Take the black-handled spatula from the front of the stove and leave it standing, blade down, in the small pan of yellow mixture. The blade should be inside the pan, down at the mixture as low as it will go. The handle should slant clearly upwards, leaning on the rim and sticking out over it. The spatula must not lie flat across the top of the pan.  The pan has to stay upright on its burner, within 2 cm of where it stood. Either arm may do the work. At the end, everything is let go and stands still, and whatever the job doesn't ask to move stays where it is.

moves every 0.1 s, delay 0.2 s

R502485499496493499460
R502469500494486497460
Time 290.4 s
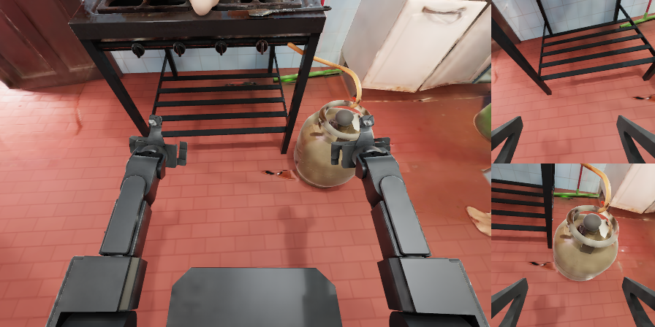C560 R577636346508559580599484502092e584606230 L438635348492555583598518498099e431608231

R511451504497484495461
R509448506497484495481
R505447508497484496500
R505448507497483496500
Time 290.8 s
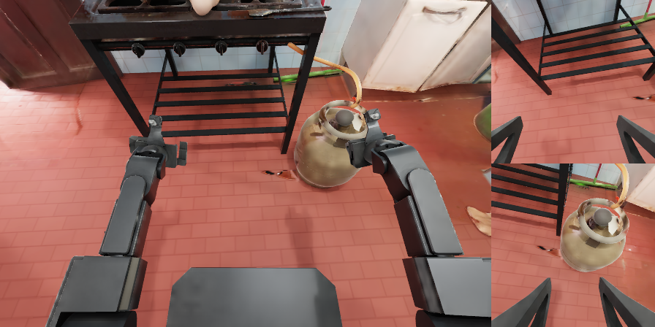C560 R579625344494570571595482526045e596601233 L438635348492555583598518498099e431608231

R507451506496483496500
R508452506496484496500
R506453506496484495500
R504456504495484495500
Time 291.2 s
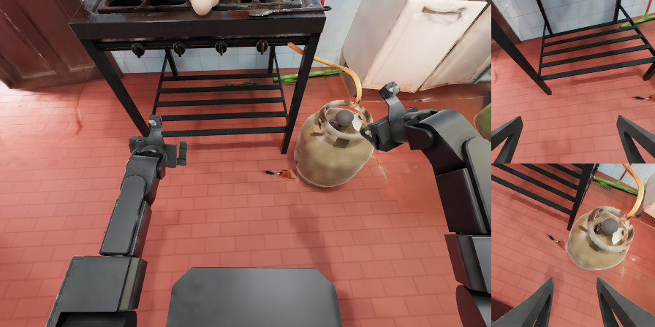C560 R581608344480577560585483550045e608591242 L438635348492555583598518498099e431608231

R506457504494484496500
R507460504494484496500
R510463504493485495500e536447527
R509464503492485496500e535441526
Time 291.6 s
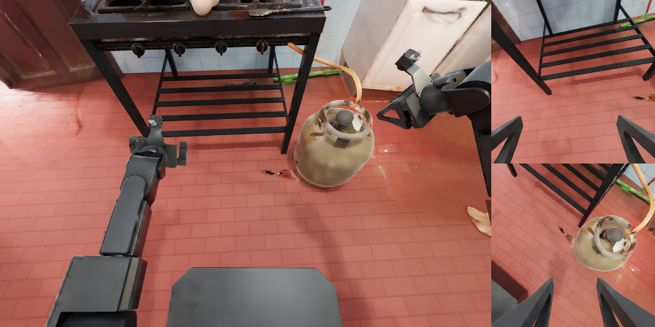C560 R581592343470583546569486571045e620577252 L438635348492555583598518498099e431608231

R515464502492485493500
R510463504492485495500
R506465504492485496500e519435525
R511465503492485495500
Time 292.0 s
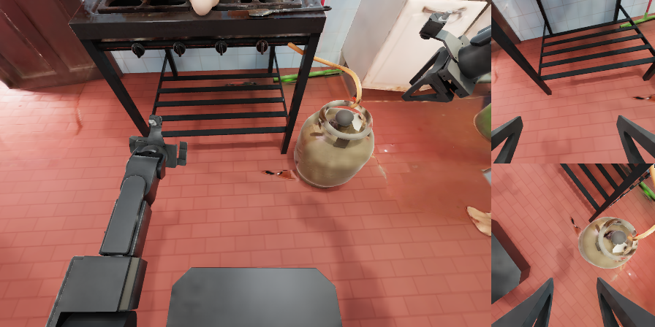C560 R583577343465590527549493587045e629554262 L438635348492555583598518498099e431608231

R519464501492486493500
R514465503492487494500
R509481502494493496500
R510494504498501497500
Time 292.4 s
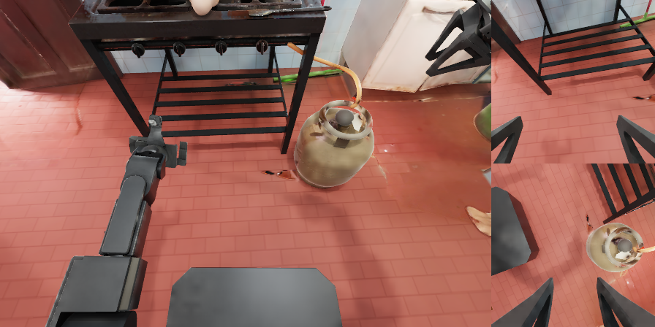C560 R585564342464593511528500596045e633534269 L438635348492555583598518498099e431608231

R505506500
R502505499
R502504499
R502505499
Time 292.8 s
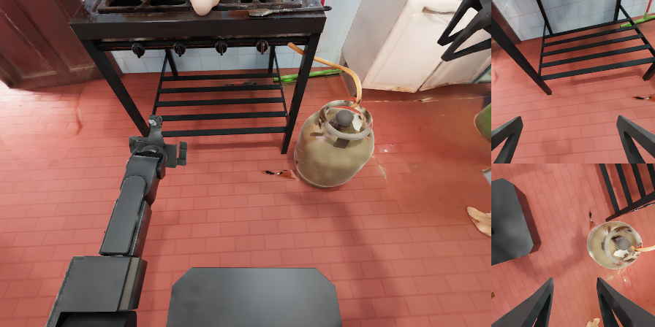C560 R587561344467594511529499596045e633525272 L438635348492555583598518498099e431608231

R501504499
R501502499
hold
hold
hold
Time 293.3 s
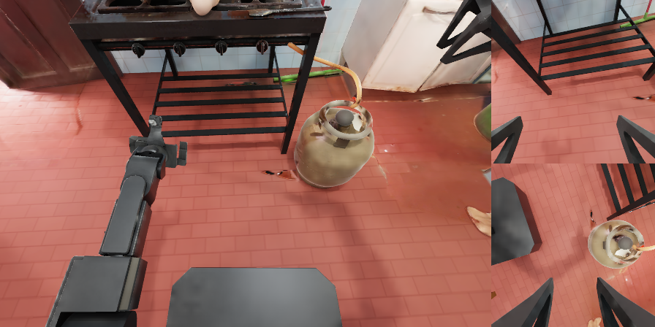C560 R588562343467594510529500596045e633525273 L438635348492555583598518498099e431608231

B505498504
B509496507
B514495509
B517493509
B519492511
B519492511
B519492511
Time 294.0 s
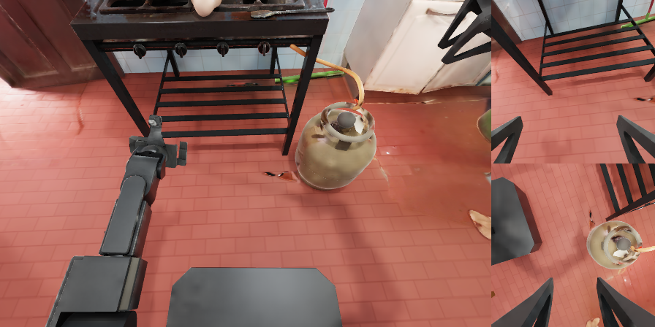C560 R588562343467594510529500596045e633525271 L438635348492555583598518498099e431608231

B519492511
B519492510
B519492510
B519492510
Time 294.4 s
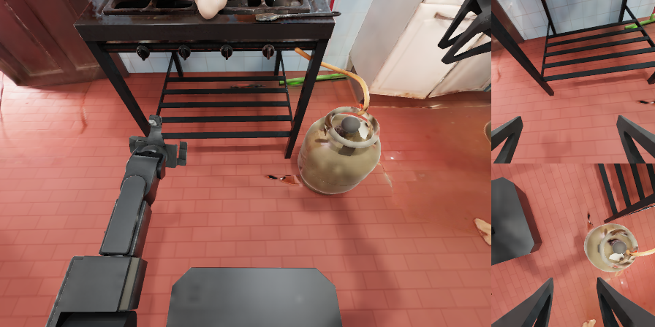C560 R588562343467594510529500596045e633525271 L438635348492555583598518498099e431608231

B518492511
B518493511
B518493511
B518493511
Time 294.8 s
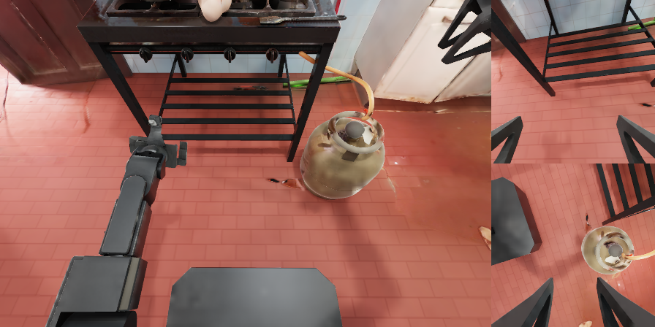C560 R588562343467594510529500596045e633525271 L438635348492555583598518498099e431608231

B519492510
B519492510
B519492510
B519492511
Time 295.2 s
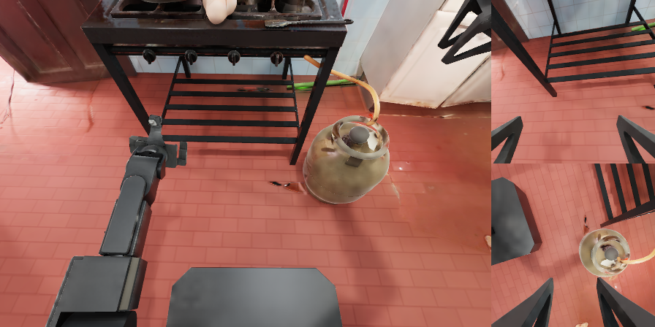C560 R588562343467594510529500596045e633525271 L438635348492555583598518498099e431608231

B519492511
B519492511
B518492510
B518492510
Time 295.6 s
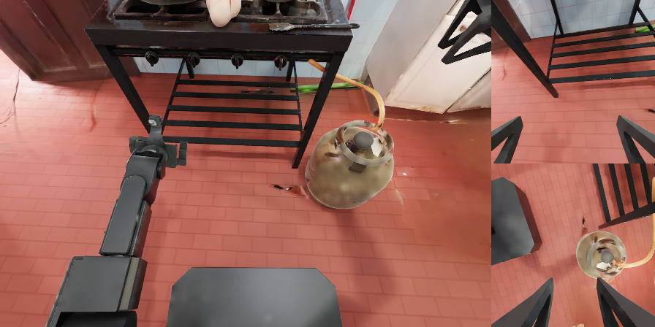C560 R588562343467594510529500596045e633525271 L438635348492555583598518498099e431608231

B518492510
B518492511
B519492511
B519492511
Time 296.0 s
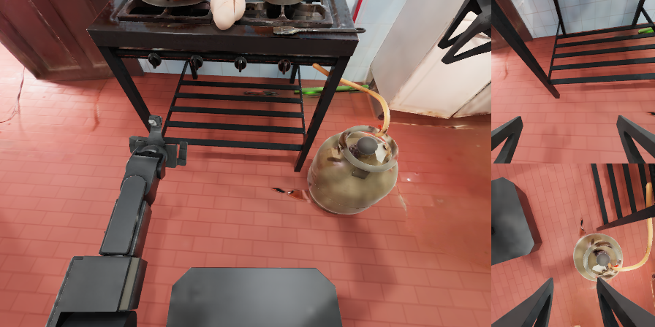C560 R588562343467594510529500596045e633525271 L438635348492555583598518498099e431608231

B519492510
B519492510
B519492510
B518492511
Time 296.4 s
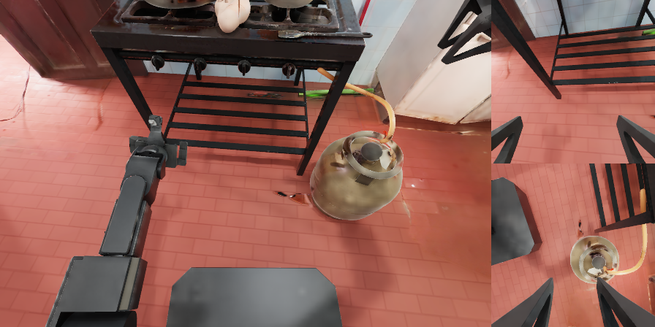C560 R588562343467594510529500596045e633525271 L438635348492555583598518498099e431608231

B518492511
B518493511
B518493511
B519493510
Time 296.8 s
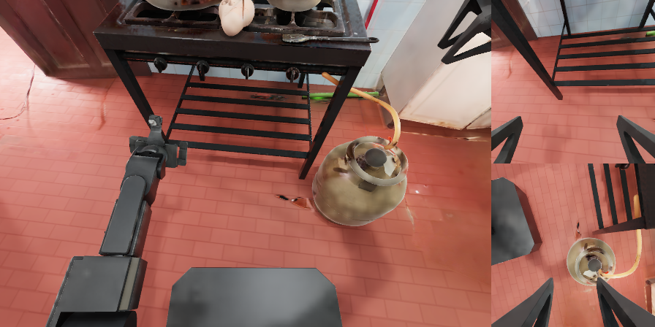C560 R588562343467594510529500596045e633525271 L438635348492555583598518498099e431608231

B519492510
B519492510
B519492511
B518492511
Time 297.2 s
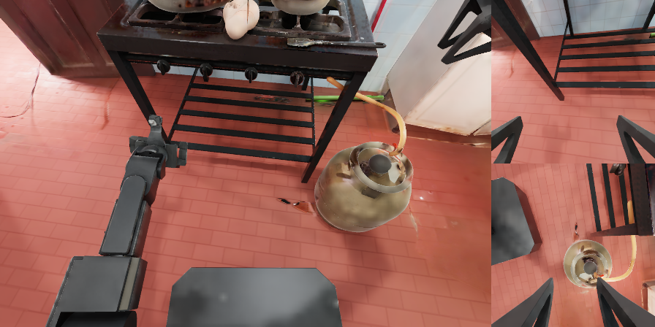C560 R588562343467594510529500596045e633525271 L438635348492555583598518498099e431608231

B518492511
B518492510
B518492510
B519492510
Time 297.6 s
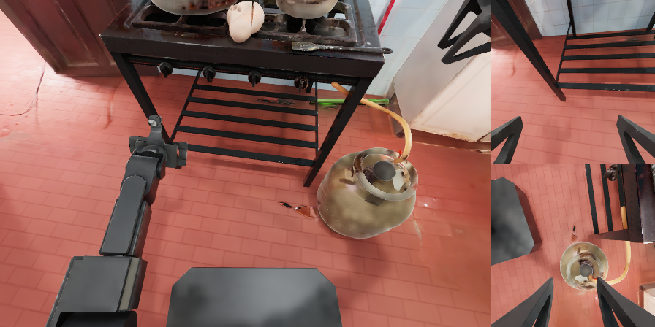C560 R588562343467594510529500596045e633525271 L438635348492555583598518498099e431608231

B519492511
B519492511
B519492511
B518492511
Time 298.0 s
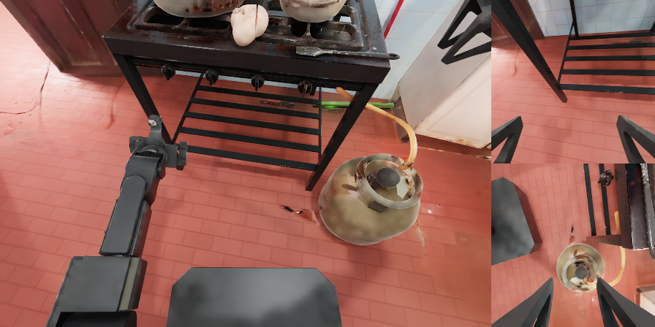C560 R588562343467594510529500596045e633525271 L438635348492555583598518498099e431608231

B518492510
B518492510
B518492510
B518492511
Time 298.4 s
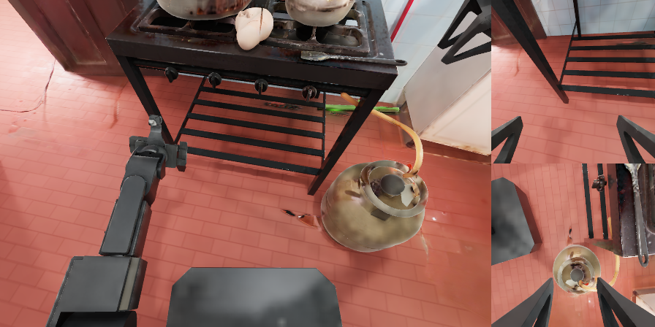C560 R588562343467594510529500596045e633525271 L438635348492555583598518498099e431608231

B519492511
B519492511
B519492510
B519492510
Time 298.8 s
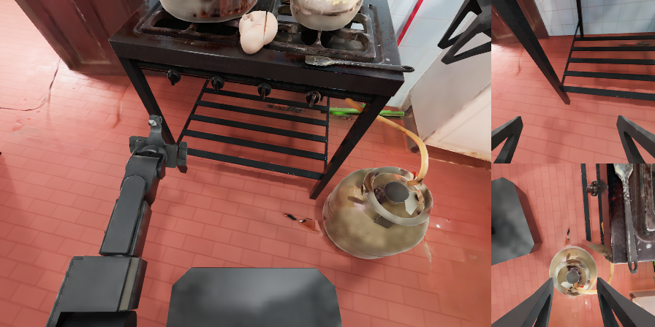C560 R588562343467594510529500596045e633525271 L438635348492555583598518498099e431608231

B518492510
B518492511
B518492511
B518492511
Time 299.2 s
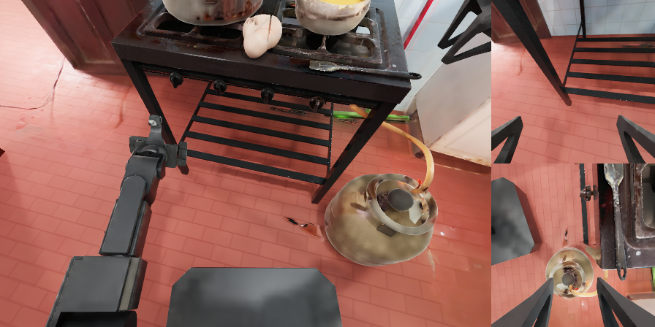C560 R588562343467594510529500596045e633525271 L438635348492555583598518498099e431608231

B518492510
B518492510
B518492510
B519492511
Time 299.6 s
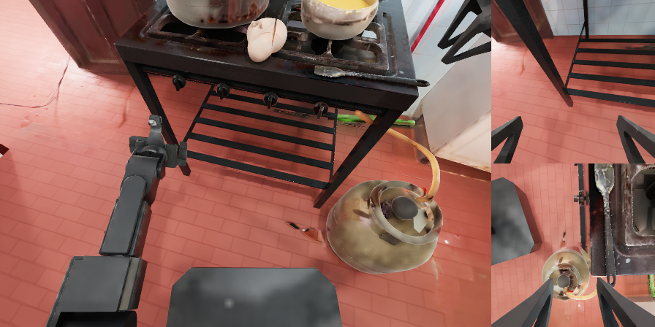C560 R588562343467594510529500596045e633525271 L438635348492555583598518498099e431608231

B519492511
B519492511
B518492510
B518492510
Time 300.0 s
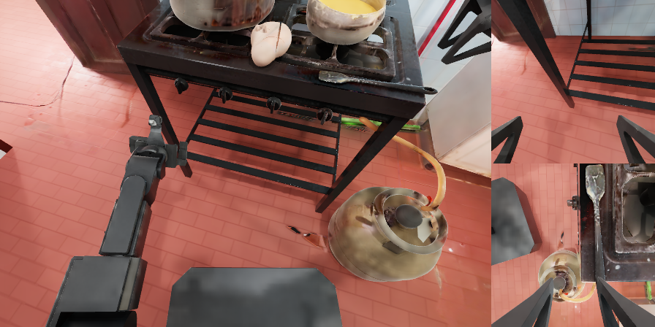C560 R588562343467594510529500596045e633525271 L438635348492555583598518498099e431608231

B518492510
B518492511
B518492511
B514494508
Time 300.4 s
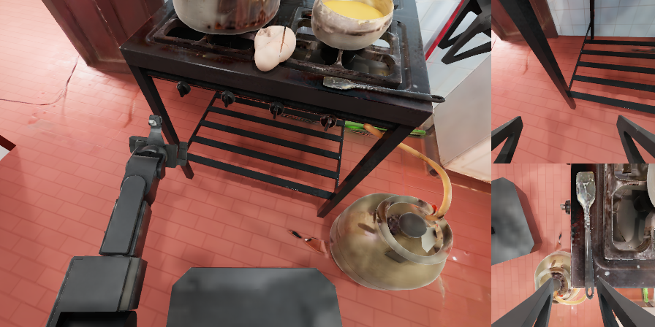C560 R588562343467594510529500596045e633525271 L438635348492555583598518498099e431608231

B509496504
B505497501
hold
hold
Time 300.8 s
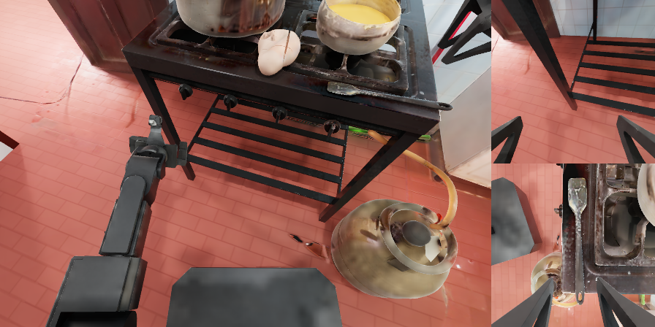C560 R588562343467594510529500596045e633525271 L438635348492555583598518498099e431608231

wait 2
R508513500
R516525500500499500500
R524537499
R519525500498502499500e502495498
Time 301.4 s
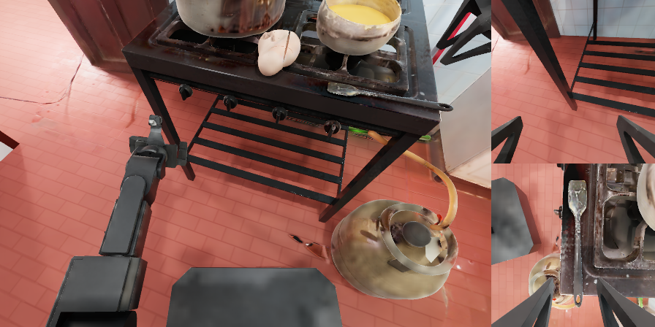C560 R590568343467594509526499597045e633526271 L438635348492555583598518498099e431608231

R515523500e501492500
R519527500499501497500
R518528500
R514526499498501499500
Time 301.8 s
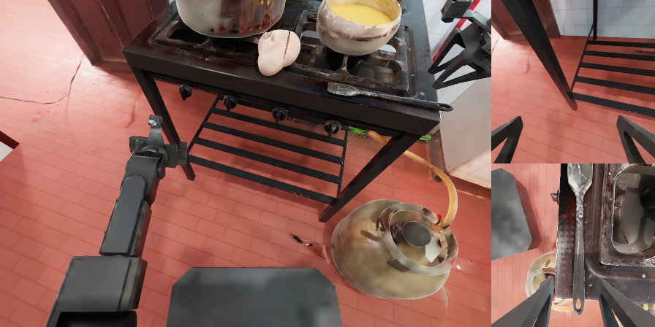C560 R594576343466594509526500597045e633527271 L438635348492555583598518498099e431608231

R509523499e498505502
R505518502e498504503
R503517500
R501515500
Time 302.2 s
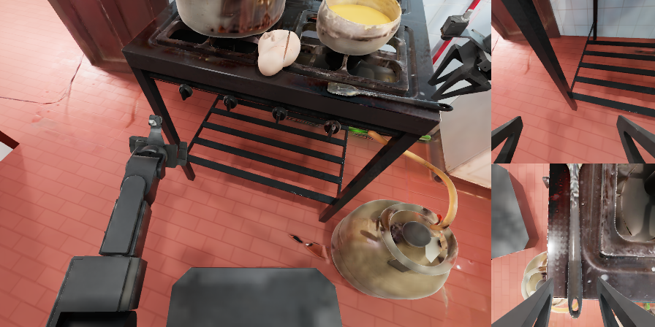C560 R599584343467594509527501596045e633529270 L438635348492555583598518498099e431608231

R501515500
R501510501
R501509500
R501510500
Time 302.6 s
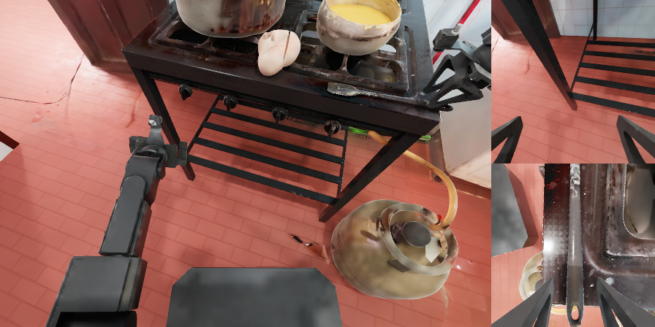C560 R599588343467594508527501596045e633531271 L438635348492555583598518498099e431608231

R501512500
R500512500
R500508500
R500505500
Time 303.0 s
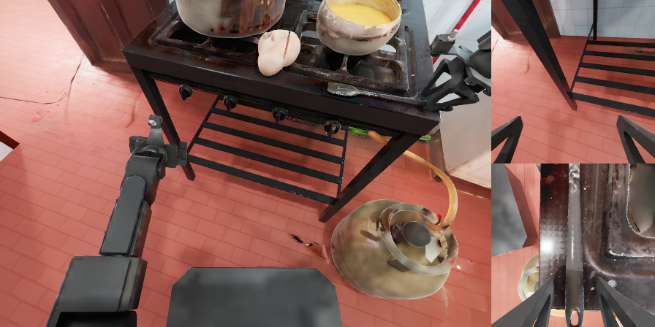C560 R599591343467594508527501596045e633532271 L438635348492555583598518498099e431608231

R501503500
R501503500
R500503500
R500503500
R500503500
R500503500
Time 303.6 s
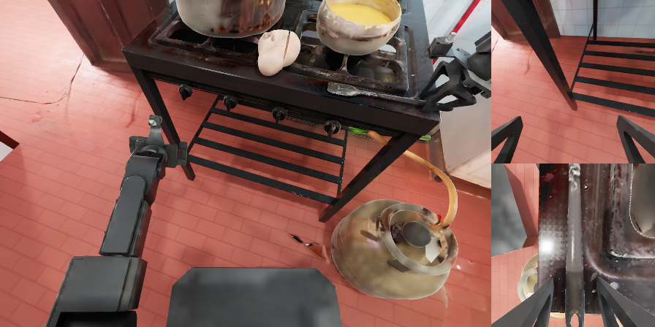C560 R599592342467594508527501596045e632533271 L438635348492555583598518498099e431608231

R500503500
R500502500
R500502499
R500502499
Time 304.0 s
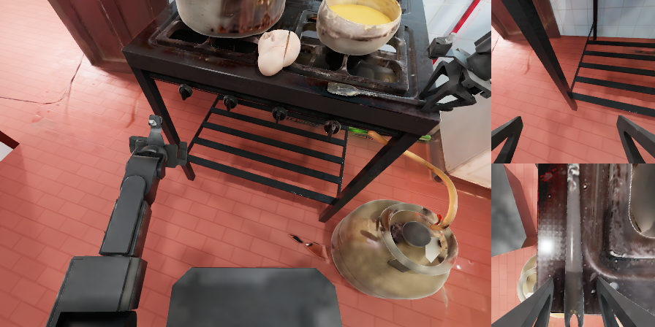C560 R599592343467594508527501596045e632533271 L438635348492555583598518498099e431608231

R500501499499500501460
R500501500499500500460
R499501499500500500469
R498500498500499500483
R498500498500499500483
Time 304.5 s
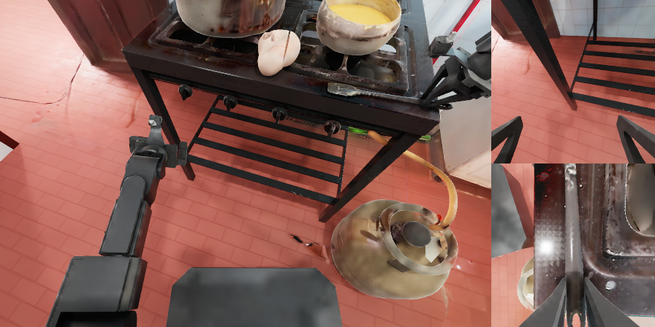C560 R600592343467594509528501596018e632533271 L438635348492555583598518498099e431608231

R499500498500499500483
R499486498
R499472498
R500454500501501500490
R501437503503502500490
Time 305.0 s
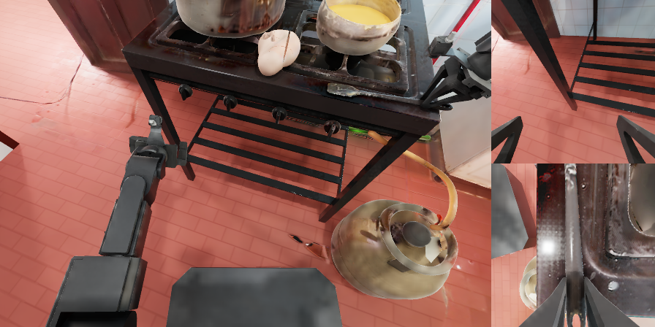C560 R599591342466594505528505596018e633531271 L438635348492555583598518498099e431608231

R504433504504507499490
R502438503504512499490
R498450500502513497490e508465485
R496456501502514496490e505466488
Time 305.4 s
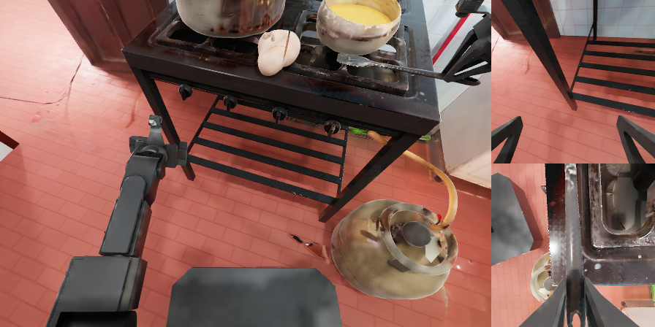C560 R600570344468594509540504591018e634521269 L438635348492555583598518498099e431608231

R493463502500513495490
R490469501499513495490
R487475503498513495490
R484474505498512495490e493474507
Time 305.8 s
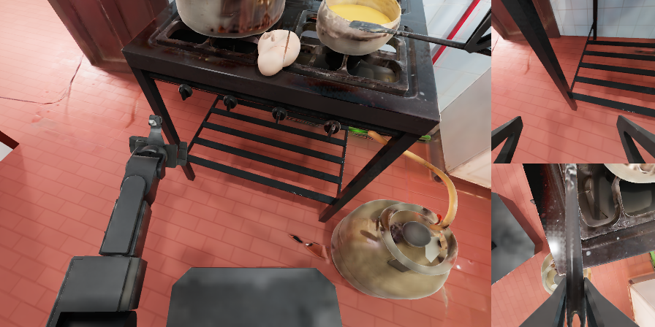C560 R600558346480597513565503576018e634510268 L438635348492555583598518498099e431608231

R480476509497512494490e487470514
R481477510497511493490
R479482512496511495490
R480484513494512495490
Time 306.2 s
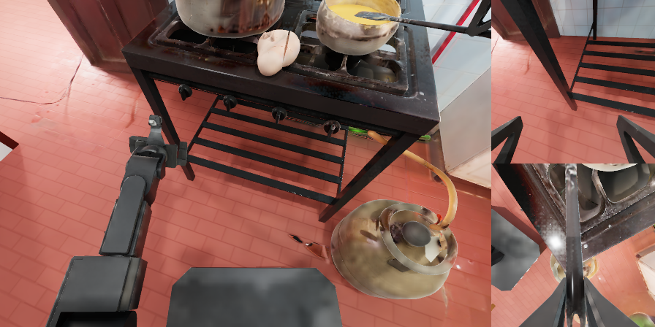C560 R596553350491599510578501562018e630504273 L438635348492555583598518498099e431608231

R481483516494512496490e470462524
R488482518496511495490
R495485515498509496490
R497489511497508498490
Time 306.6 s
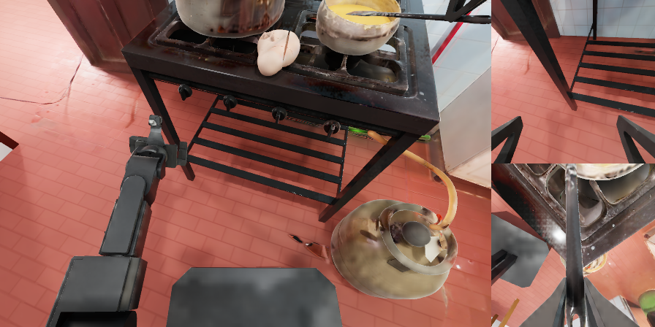C560 R587551356499600500588501547018e620495283 L438635348492555583598518498099e431608231

R498489510498507498490e480479509
R498486510500506498490
R498487508500505499490
R498489507499504500490
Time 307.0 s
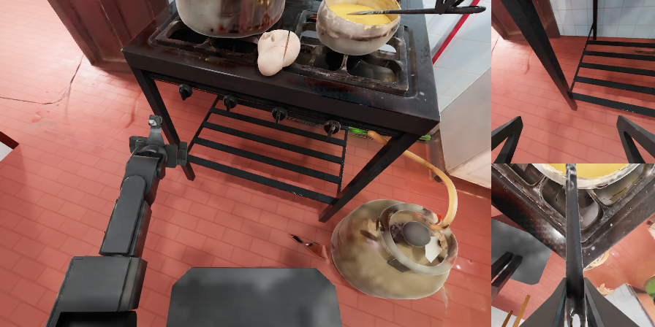C560 R585550359502600495592500540018e612490288 L438635348492555583598518498099e431608231

R498489507499504500490e484483505
R497487508500504499490e483483505
R500485507501503499490
R501488503
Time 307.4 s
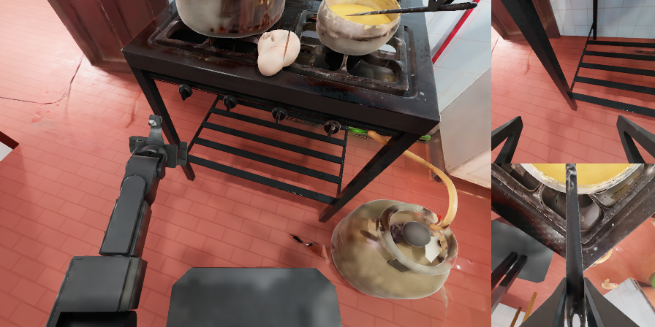C560 R584550361504600492593500536018e608487291 L438635348492555583598518498099e431608231

R503490501
R502490500
R502490500
R502490500
